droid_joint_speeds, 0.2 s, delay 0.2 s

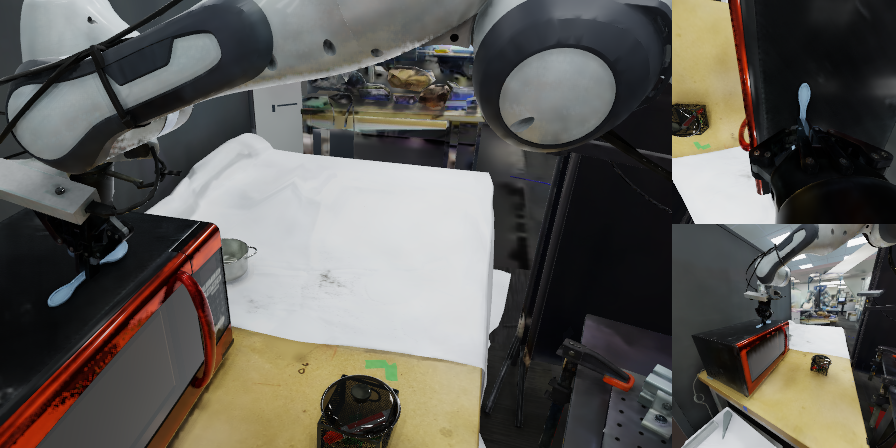R joints 26 56 -20 -60 19 124 83, 804 199 305, 20 4 -98, 95 22 21, 10. Camera 235 544 676, 42 -78 -47, -88 -48 0

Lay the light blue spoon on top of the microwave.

[0.00, -0.03, 0.01, -0.04, 0.00, 0.04, -0.04, 0.72]
